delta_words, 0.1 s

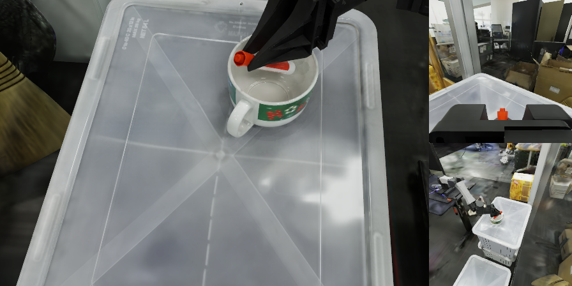R 46 407 321, -86 12 -50, -50 0 87, 14. Camera 529, 0 89 45, 100 0 0

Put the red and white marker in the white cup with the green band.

R right 7 down 21 away 1 tipnear 1 tipright 1 close 14
